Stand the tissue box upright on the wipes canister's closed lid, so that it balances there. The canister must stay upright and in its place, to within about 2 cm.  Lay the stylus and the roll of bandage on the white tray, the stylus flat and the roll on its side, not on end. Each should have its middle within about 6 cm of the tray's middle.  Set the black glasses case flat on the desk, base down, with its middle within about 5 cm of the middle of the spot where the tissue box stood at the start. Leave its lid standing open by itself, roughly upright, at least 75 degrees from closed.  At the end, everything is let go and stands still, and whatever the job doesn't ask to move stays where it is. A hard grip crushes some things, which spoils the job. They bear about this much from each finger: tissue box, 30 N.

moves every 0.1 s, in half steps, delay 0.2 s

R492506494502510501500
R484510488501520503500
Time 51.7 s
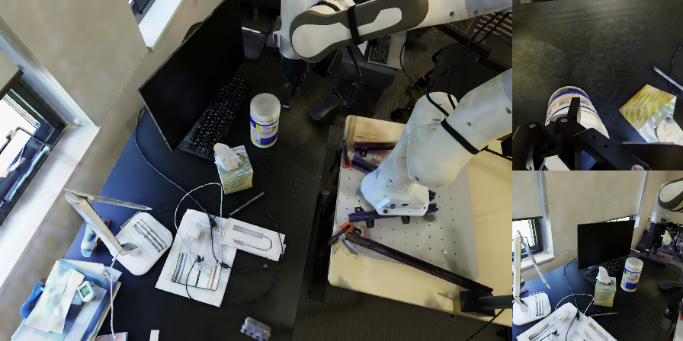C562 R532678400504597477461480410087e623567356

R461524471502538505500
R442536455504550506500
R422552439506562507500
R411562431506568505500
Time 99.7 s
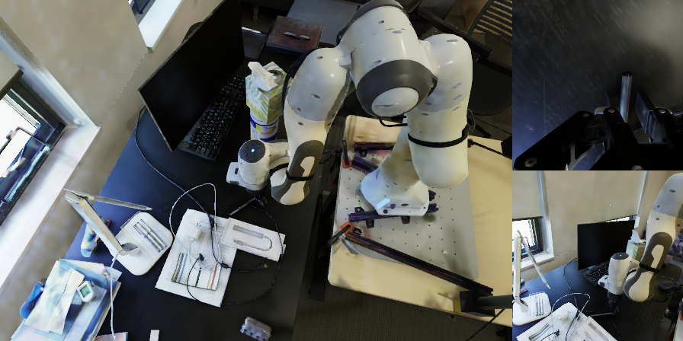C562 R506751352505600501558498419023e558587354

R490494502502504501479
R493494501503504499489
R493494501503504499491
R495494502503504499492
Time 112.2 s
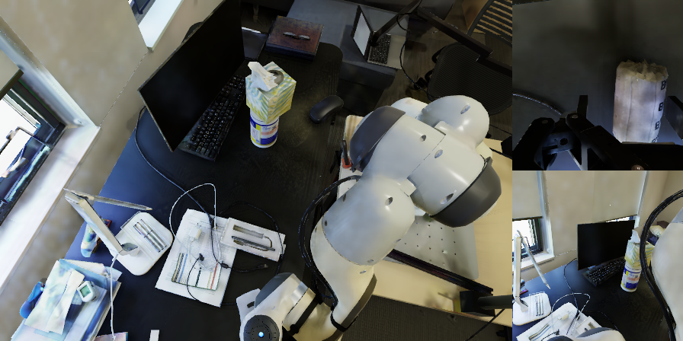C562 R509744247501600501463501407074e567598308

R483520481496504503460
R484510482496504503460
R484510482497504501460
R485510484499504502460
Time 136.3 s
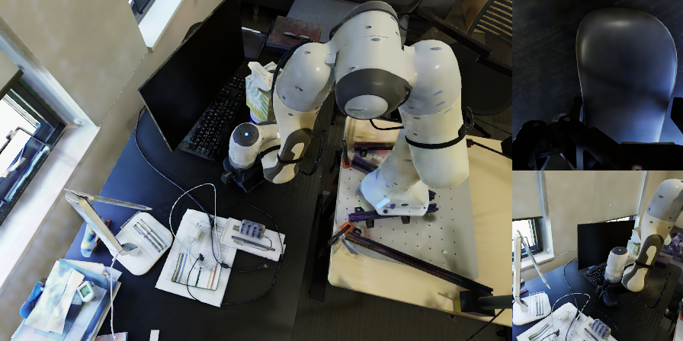C562 R488748374489599512425500433084e555591357

R507482503
R505492503
hold
R502502501500498500460
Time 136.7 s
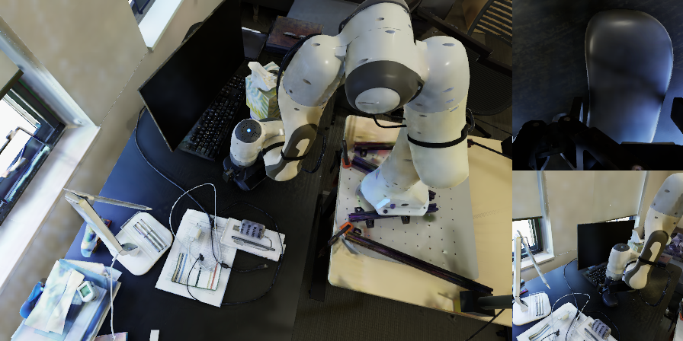C562 R489745375488599512427500432084e557588357

R499502502500498500460
R499502502500500500460
R497502501500500500460
R497502501500500500460
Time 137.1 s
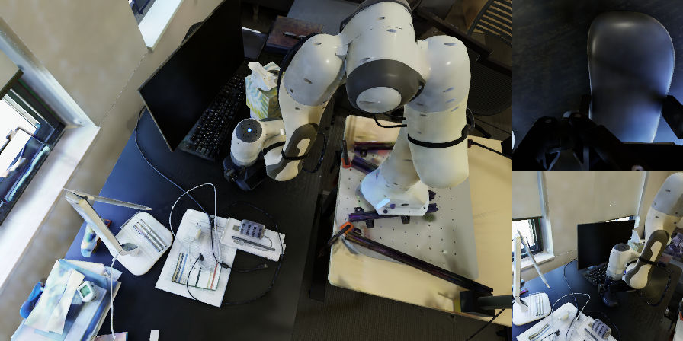C562 R489745375489599512427500432068e558588357

R497502501500500500460
R497502501500500500460
hold
hold
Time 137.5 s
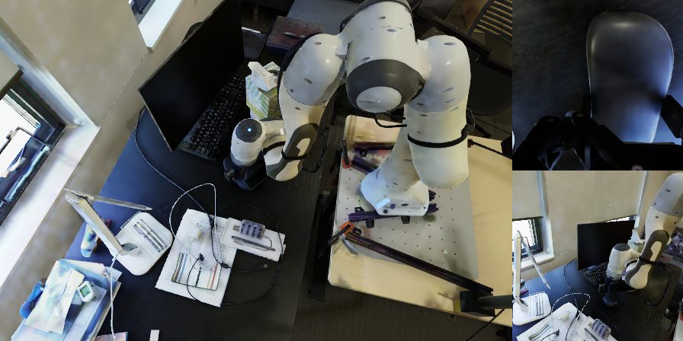C562 R489745375489599512427500432068e558588357

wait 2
R497498501507500494490
R499496502512500488490
R497492501522500477490
R497486501531502468490
R498482499540504461490
R496478498546504458490
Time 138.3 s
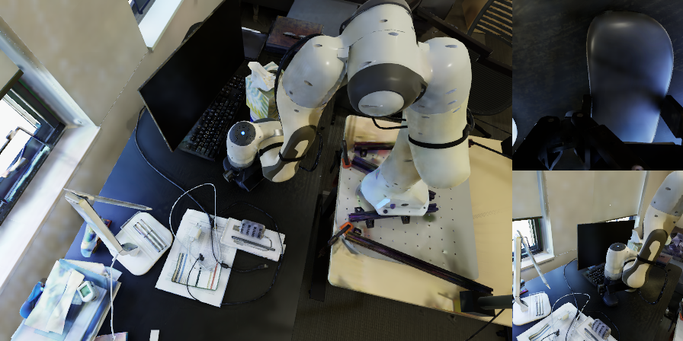C562 R489744375498598519429512430068e558588353

R488478497552504456490
R481480498552504456490
R475484502554502455490
R472486502554502455490
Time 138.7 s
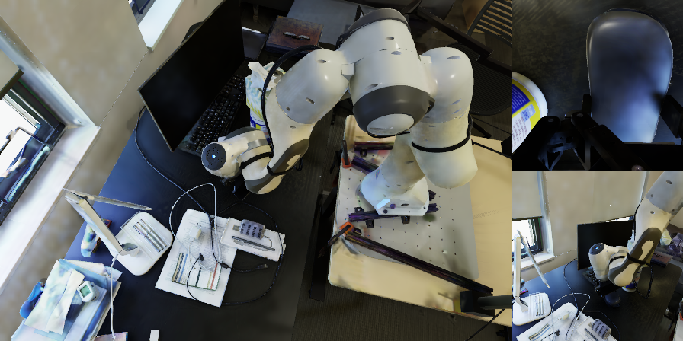C562 R492738374522589540437544436068e555591345

R470490503553502458490
R469492501548500463490
R469498501543500469490
R469498501536498475490
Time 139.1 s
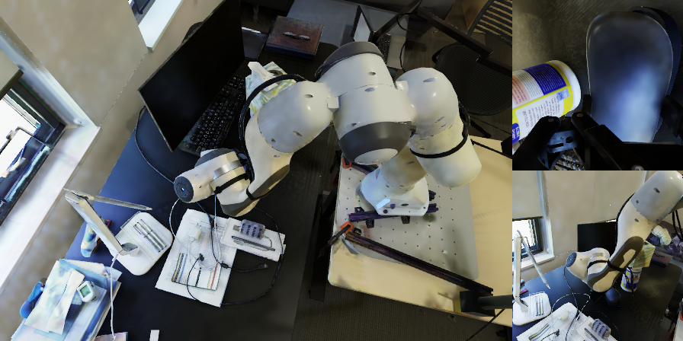C562 R492733374542570558451571450068e549601336

R471500502529498481490
R473500501523498484490
R476500500516496490490
R478502499511496494490
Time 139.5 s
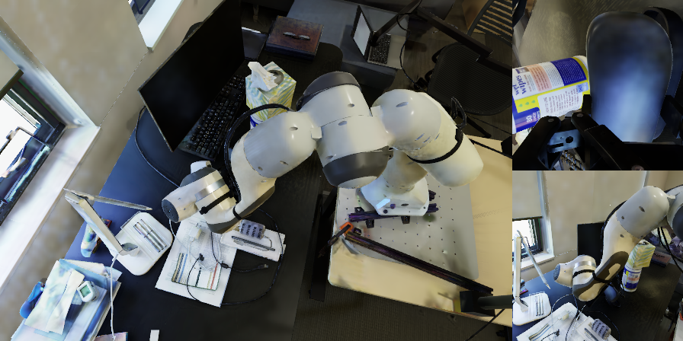C562 R490732374550555567460583461068e544611331

R481502498508496497490
R483502499507496499490
R486502498506496501490
R486502498504496500490
